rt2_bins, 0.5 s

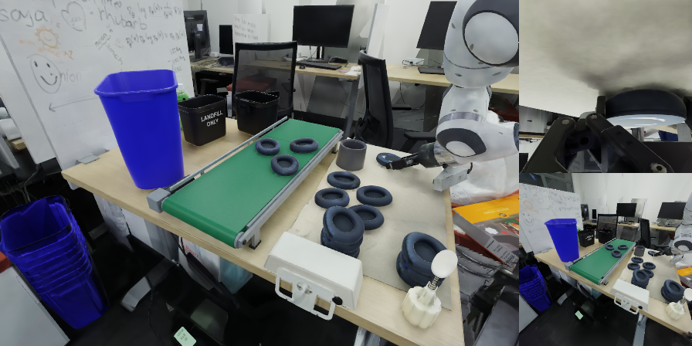R 601 -347 12, 78 -6 -62, 7 100 -1, 74. Camera 180 481 465, 72 -45 -53, -53 -85 0

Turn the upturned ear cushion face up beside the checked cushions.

0 128 131 160 144 127 119 96
